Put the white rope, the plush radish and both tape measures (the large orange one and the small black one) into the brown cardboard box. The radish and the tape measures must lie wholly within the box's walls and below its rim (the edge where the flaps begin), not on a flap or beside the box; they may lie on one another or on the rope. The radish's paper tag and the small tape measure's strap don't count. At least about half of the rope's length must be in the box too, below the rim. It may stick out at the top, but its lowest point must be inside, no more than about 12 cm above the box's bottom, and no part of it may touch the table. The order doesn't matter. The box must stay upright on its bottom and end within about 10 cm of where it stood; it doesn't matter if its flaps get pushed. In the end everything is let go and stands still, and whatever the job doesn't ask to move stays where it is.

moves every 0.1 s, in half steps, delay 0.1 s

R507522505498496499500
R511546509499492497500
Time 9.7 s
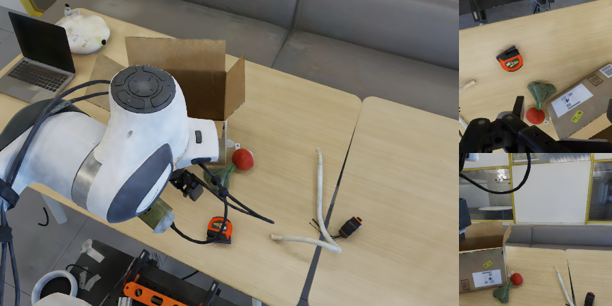C558 R473652329491598517422483560084e425592210

R520572515497488497500
R525590517496484494500
R526588515496484494500
R526590515494482493500
R529590514494482493500
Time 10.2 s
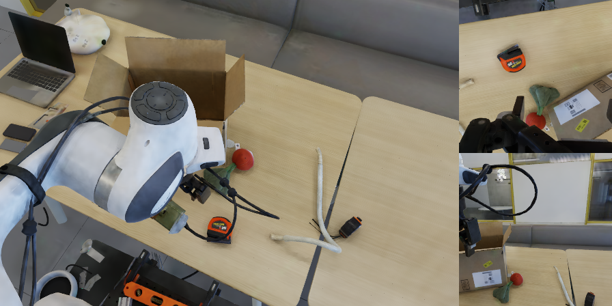C558 R476665332492599515418485556084e427588214

R527584514496482494500
R529588514496482494500
R528590516496482494500
R526584515496482494500
R526588515493482495500
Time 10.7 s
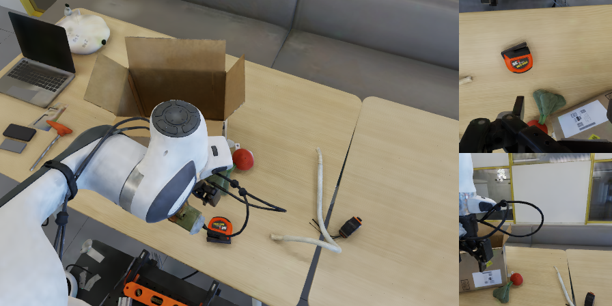C558 R480681335494599512413489548084e432583223

R528590516493480495500
R528584516493482495500
R528588516493482495500
R530592517493480495500
R528586516493482495500
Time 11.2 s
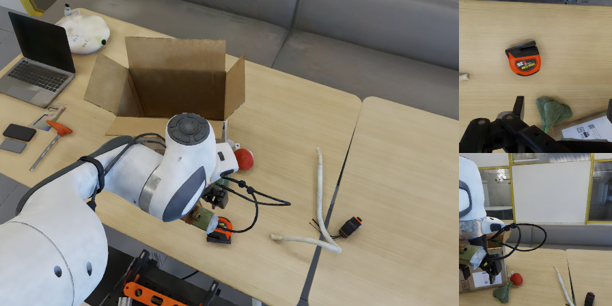C558 R484696338496600507409494540084e439578237

R528590516493482495500
R530592517492480494500
R528586516493482495500
R531588520493482495500
R531590524493482497500
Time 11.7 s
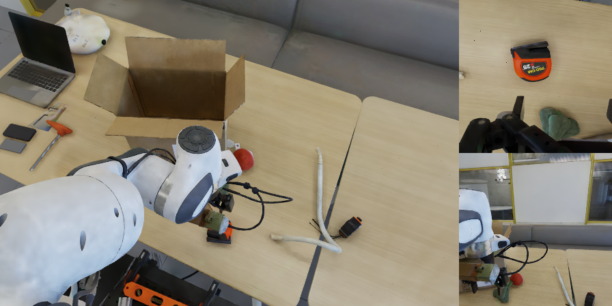C558 R487712340499600503405498532084e447575254

R531584524493482497500
R533588525493480497500
R533588525494480498500
R534584523494482498500
R527562518496486498500
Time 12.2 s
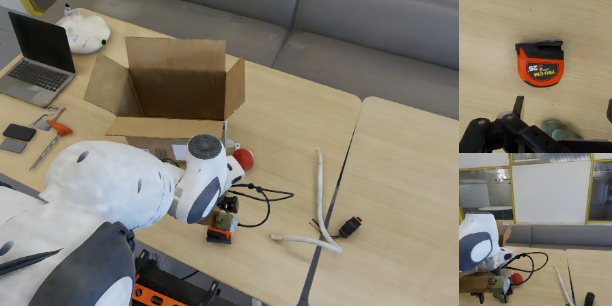C558 R491728343500600500403500522084e455578271

R525552517497488497500
R523542516497488497500
R522538514497490497500
R521534511499490497500
R519530510499490497500
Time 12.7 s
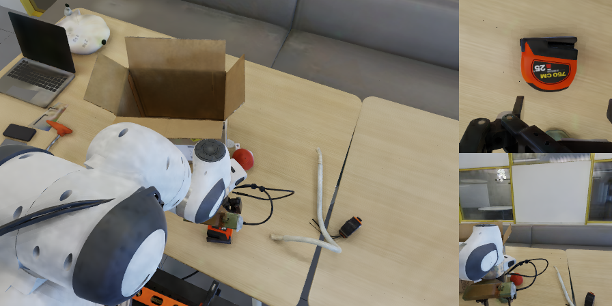C558 R493737345500600497402501517084e461582283

R518526508499492497500
R518522508499492497500
R518520508499492497500
R517518507499492497500
R516516504501492498500
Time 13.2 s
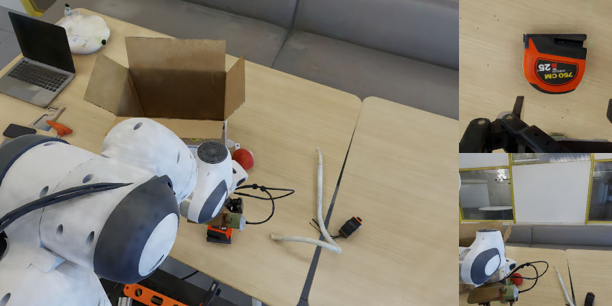C558 R494742346501600497401501515084e463584288

R514510504501494498500
R514506502
R514500502
R513498501
R513498501
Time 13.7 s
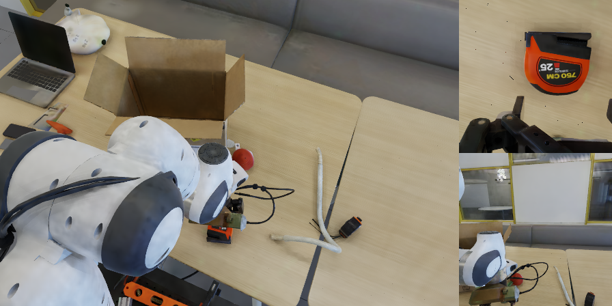C558 R495744346501600497401501513084e464585289

R513498501
R511498500
R506500501
hold
hold
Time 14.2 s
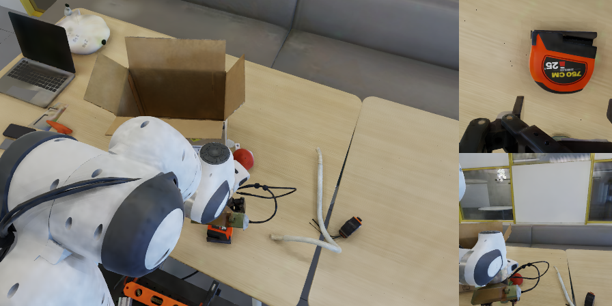C558 R496743347502600497401502512084e464586289

hold
R500506500
R501512498
R501518498
R501520498
R503518499
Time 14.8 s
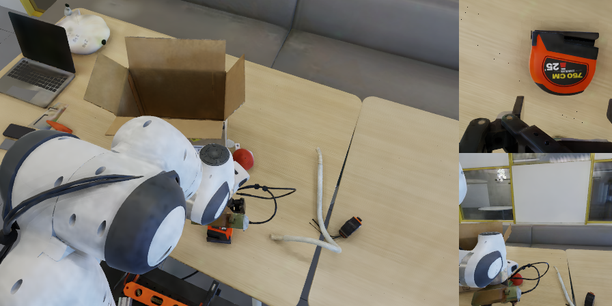C558 R496745346502600497401502511084e465586291

R503518499
R502518501
R502518501
R502520501
R502516501
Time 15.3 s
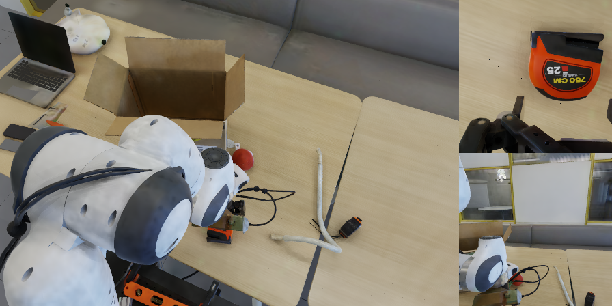C558 R496748346502600497401502511084e466588293

R503516499
R503518499
R502518496
R502520496
R501516498
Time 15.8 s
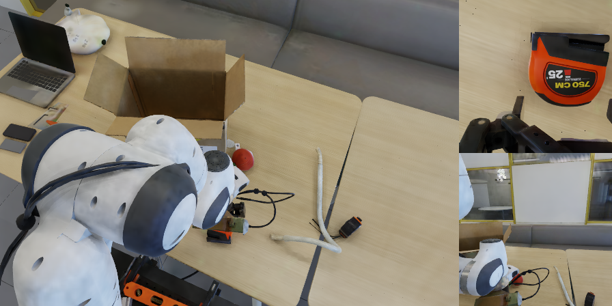C558 R496751346502600497401502511084e467590296

R502516496
R501516494
R499516491
R500516489
R499512491
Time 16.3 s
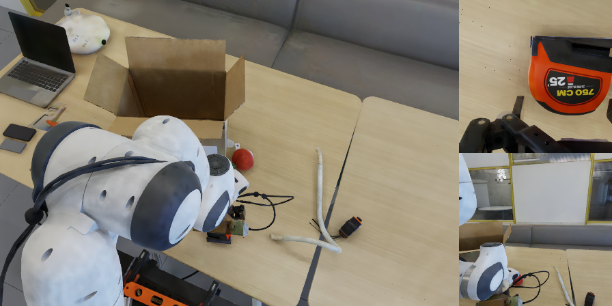C558 R496754345502600497401502511084e468592298

R498512488
R497510486
R497510481
R496510479
R496508479
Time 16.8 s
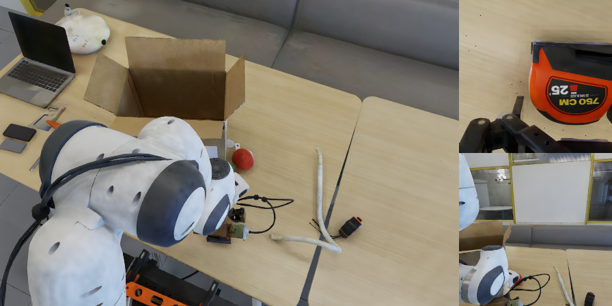C558 R497757344502600497401502511084e469593299

R494506478
R495504476
R494504473
R495504472
R493502475
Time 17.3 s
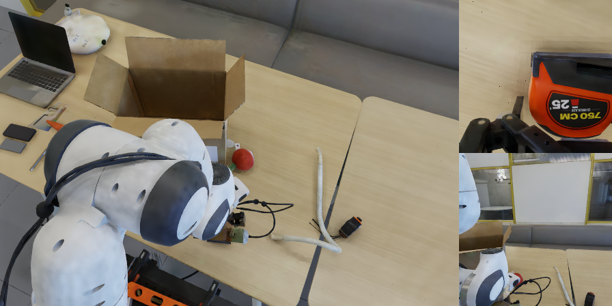C558 R496758341502600497401502511084e470594300

R495500481
R495498487
R496496490
R496496490
R496496490
R498496490
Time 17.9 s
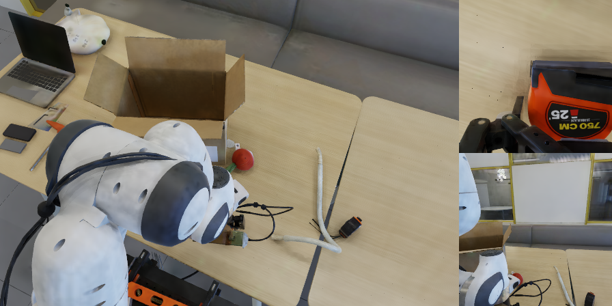C558 R496759339502600497401502511084e471594300

R498496495
R499494497
R498494499
R497494501
R497494501
R497494501
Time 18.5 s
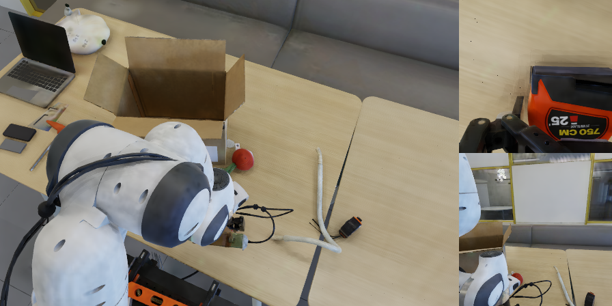C558 R496759338502600497401502512084e471594300

R497496501
hold
hold
hold
hold
R498502499497500501460
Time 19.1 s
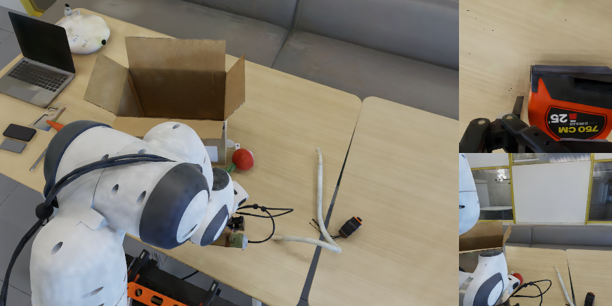C558 R496758338502600497401502512084e470593299

R498502499497500501460
R498502499497500501460
R500502500497502501460
R500500500497502501460
R500500500497502501460
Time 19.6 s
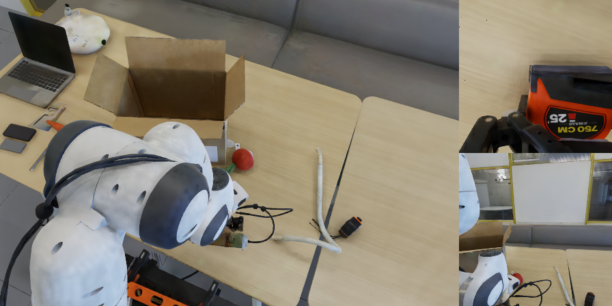C558 R496758338502600497401502512076e470593299

hold
hold
hold
hold
hold
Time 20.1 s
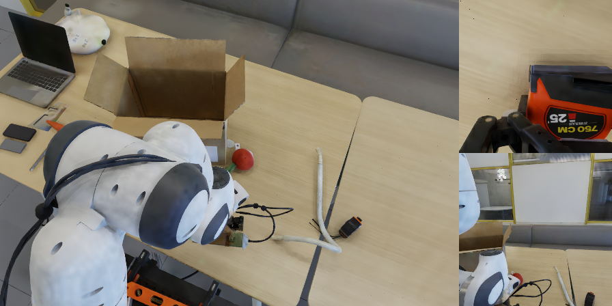C558 R496758338501600496401502512076e470593299

hold
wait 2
R495478502501506498490
R490454504501512498490
R480408507501524498490
R474366511503532497490
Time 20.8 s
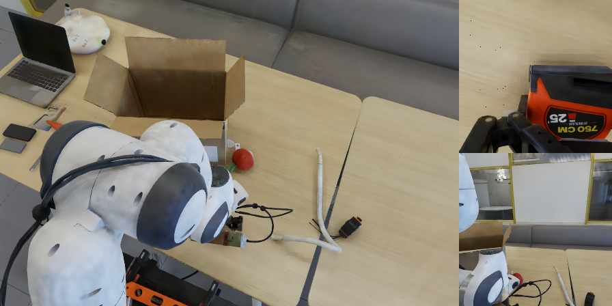C558 R495757338501600495401502516076e469592297

R467334510504540495490
R461318510506542496490
R467362501505530498490
R470366500506530496490
R471366501506532496490
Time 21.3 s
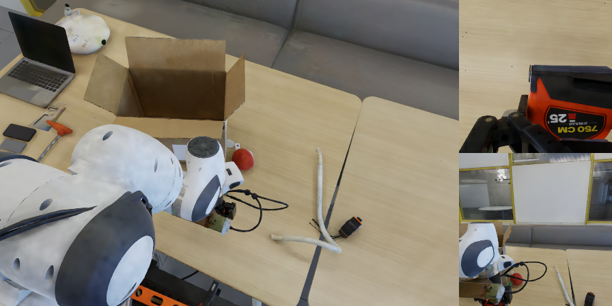C558 R489733342501600494408503538076e457580277

R470354509504538495490
R466340518504540495490
R463332530505542493490
R463330541505542493490
R461336551505544493490
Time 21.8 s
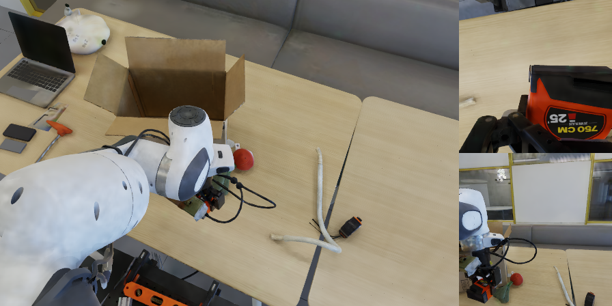C558 R483707343500600492420505560076e449575256

R459344561505544493490
R454356578504546495490
R451366594503546497490
R450386613503544499490
R452406628500542500490
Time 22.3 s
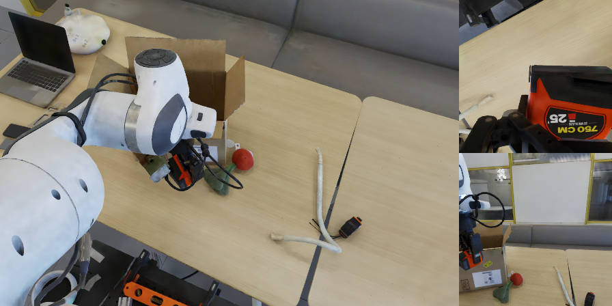C558 R475680353503600493441508581076e444576247

R457438632499538502490
R464464635498532504490
R469482628498528504490
R472492627497526503490
R472498627498526504490
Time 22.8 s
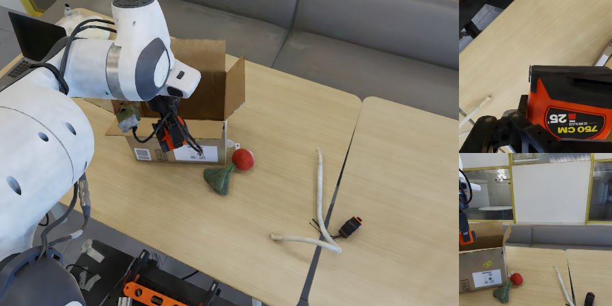C558 R468668370504600492461509592076e446576259

R474500624499524502490
R475504626499522502490
R476508627499522502490
R480510624498520499490
R484516626498520499490
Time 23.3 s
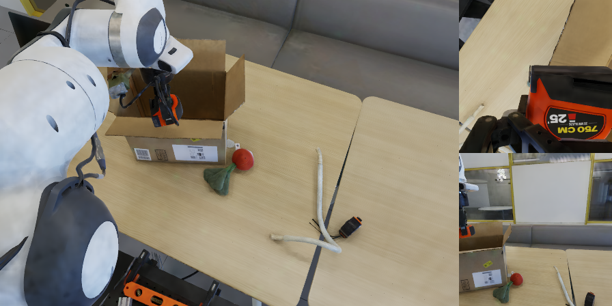C558 R463667387502600490476510597076e449578275

R485520628499520497490
R486522625499520497490
R487524627499518497490
R486524625501518498490
R488524621502518496490
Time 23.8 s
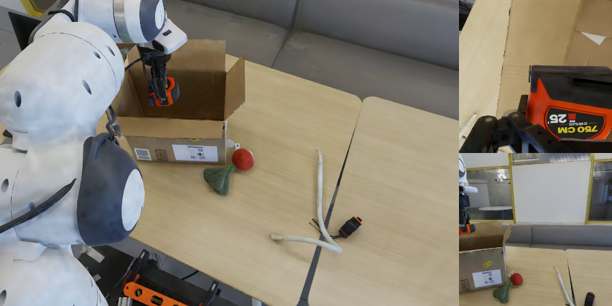C558 R459669404501599489489511599076e451585292

R492522596501512498490
R494522586501510498490
R498520577501510498490
R497518573502508496490
R498518566502506496490
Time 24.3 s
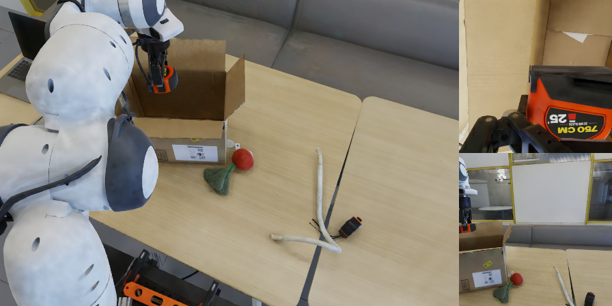C558 R457671416501599489498511599076e452593304

R498520560502506496490
R499520554
R500520550
R502518546503504499490
R503518545
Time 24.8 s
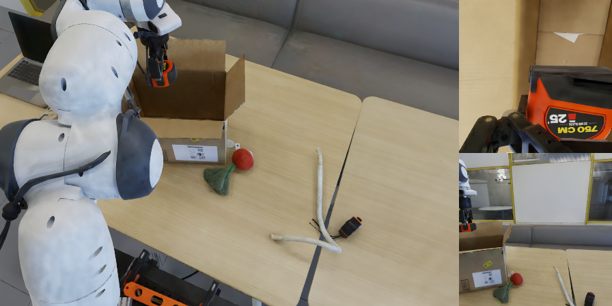C558 R456672422501599488501512599076e452598310

R502518542502504496490
R502518536
R502518531
R503518528
R505516524
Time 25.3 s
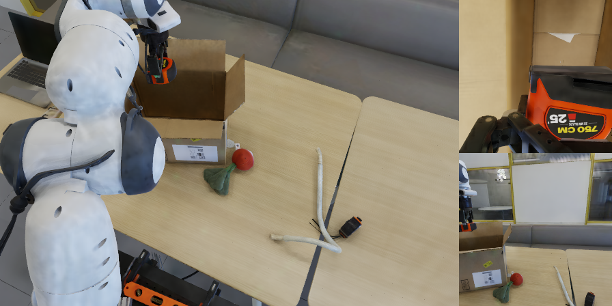C558 R455672425501599488504512599076e452601313

R505514519
R503510512
R503504508
hold
hold
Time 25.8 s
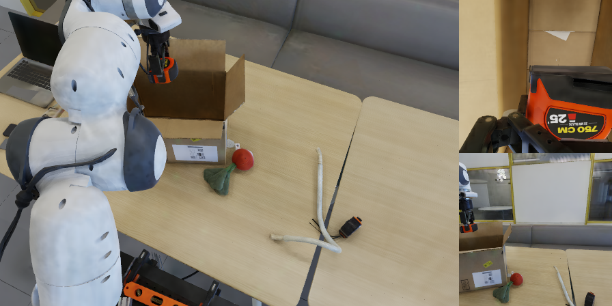C558 R456675428503599489504511599076e452604316

hold
R500500496
R500500496
R500500496
R500500496
R500500496
R500500496
R500500496
R500500496
R500500496
R500500496
R500500496
R500498496
R499498497
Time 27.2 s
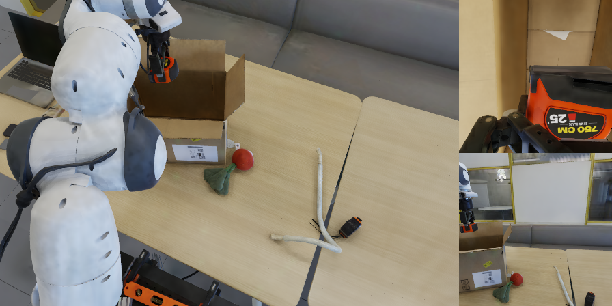C558 R456675428503599489504511599076e452604316

hold
hold
hold
hold
hold
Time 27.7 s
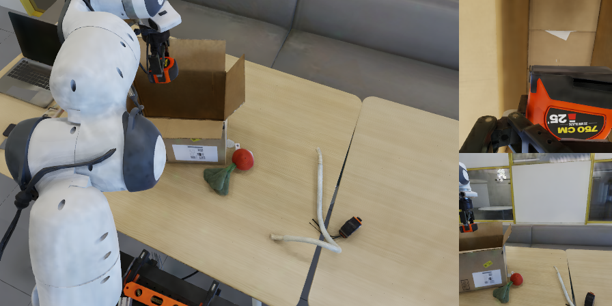C558 R456674428503599489504511599076e452604315

hold
R501526503501498507490
R502552501501498513490
R501578503502498516490
R499594502501500518490
R496596505501500518490
R491600507503502514490
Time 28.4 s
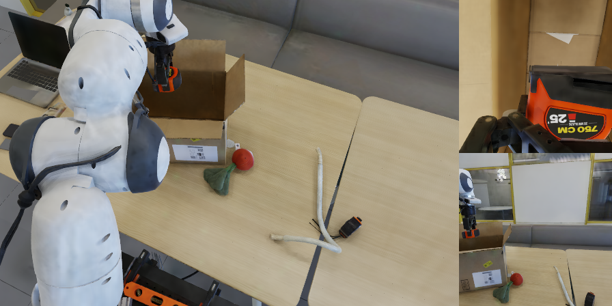C558 R457684427499599488501512599076e453604316

R489600511503502512490
R486598512502502510490
R486598512503502508490
R488600512503502508490
R490596513503502508490
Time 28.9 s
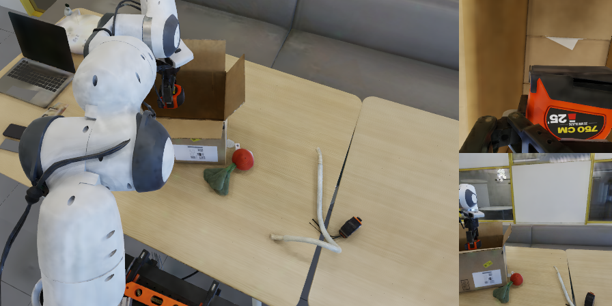C558 R457702426496599488501512599076e454606317

R492598514501502507490
R494600515501502507490
R496598516502502505490
R497600516502502505490
R497602516502504505490
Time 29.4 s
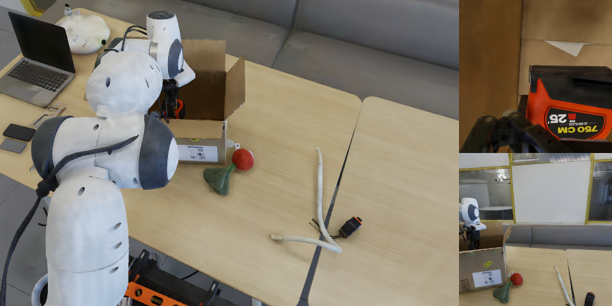C558 R456720426495599488500512599076e455612321

R497600516503504503490
R496602516
R496600516
R496596516
R496572516
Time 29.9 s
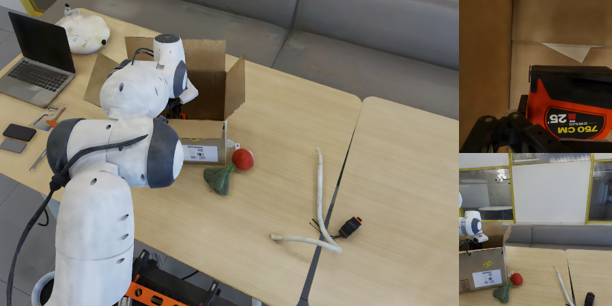C558 R457737426494599488501512599076e456619325

R495562517
R496552520
R495548522
R497544523
R497542523
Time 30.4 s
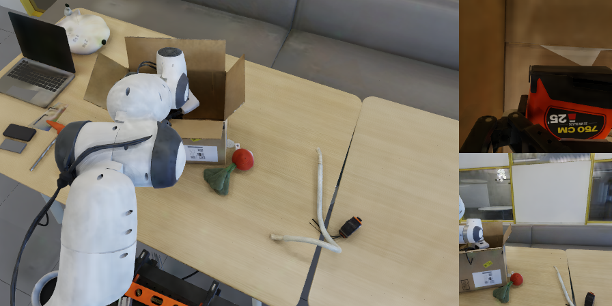C558 R457747425494599488501512599076e456623328

R497538523
R497534523
R497532523
R497532523
R497530523
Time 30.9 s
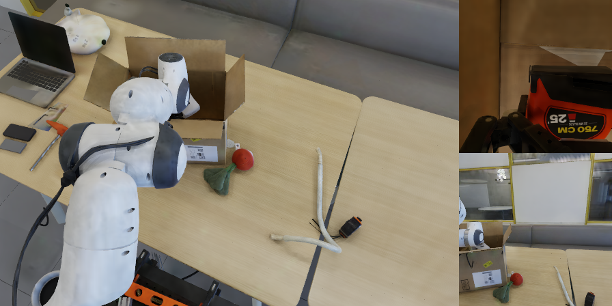C558 R457752425494599488501512599076e456626329

R497526523
R495520522
R495516522
R495514522
R496512520
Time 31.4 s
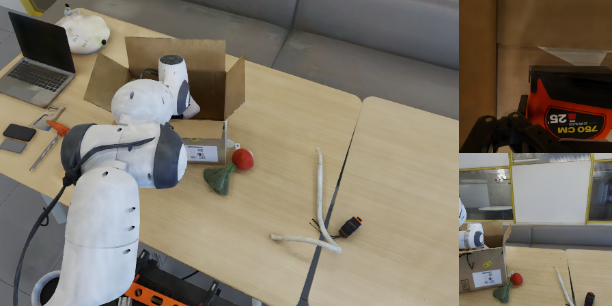C558 R457754425494599488501512599076e456628330

R498514521
R497512518
R496510514
R497506507
hold
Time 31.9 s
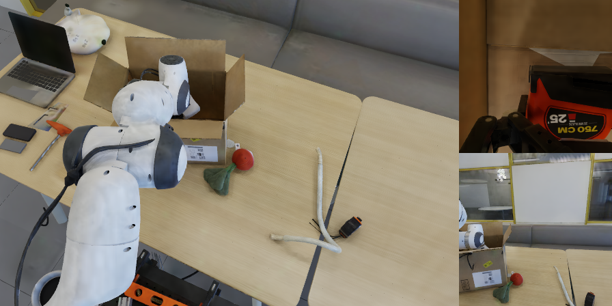C558 R456755428494599489501511599076e456630330

hold
R499494497
R500496496
R501496494
R501496494
R501496494
R501496494
R501496494
R501496494
R501496494
R501496494
R501496494
R500496496
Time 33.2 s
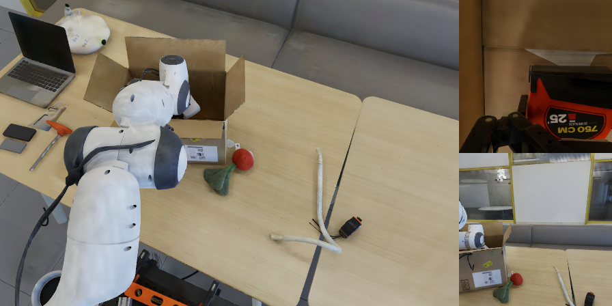C558 R456756428494599489502511599076e455631331

R500496496
R500498496
hold
R499500497499500502514
R500500500500500500508
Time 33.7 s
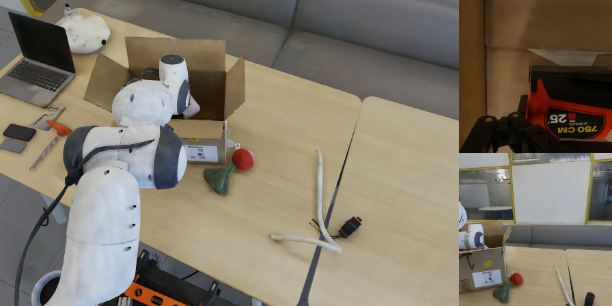C558 R456755428494599489502511599076e455631331

R500500500500500500508
hold
R501506498
R501510498
R501510498
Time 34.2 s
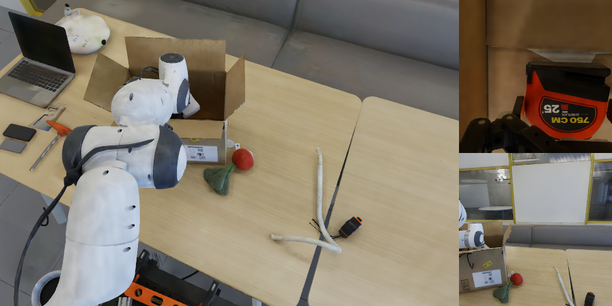C558 R456754428494599489501511599084e455630330

R500508500
R501508503
R500506504
R500506504
R500506504
R500506504
R500504504
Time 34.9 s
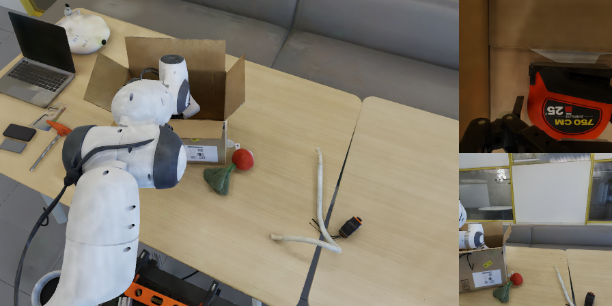C558 R456755427493599488501512599084e455630330

R499504506
R501502507
R501500507
R501500507
R501500507
R499500506
R500502504
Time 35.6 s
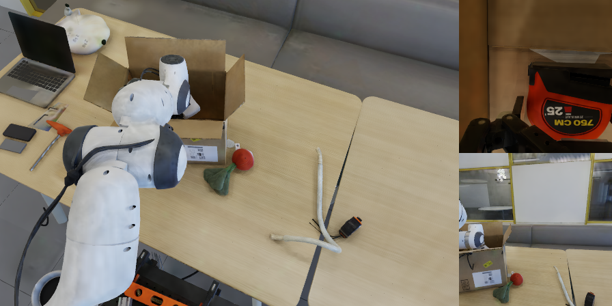C558 R456755427493599488502512599084e455630331

hold
hold
hold
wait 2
R498470499
R498440499
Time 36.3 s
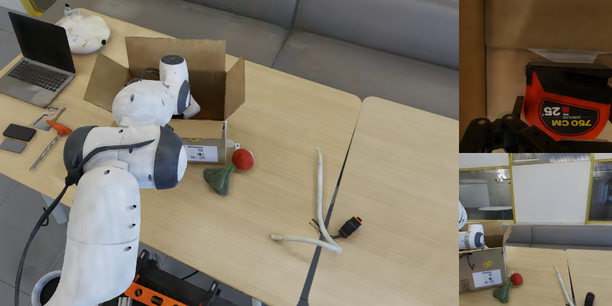C558 R456755428493599489502511599084e455630330

R499394497
R497354492
R496326483
R495316476
R492320468495500502500
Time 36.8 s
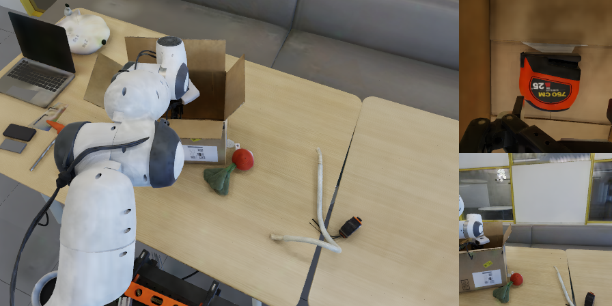C558 R457737432494599492501508600084e455623327

R491326466494500504500
R496334459494498504500
R502338453494496504500
R522348438495494502500
R540356421495492502500
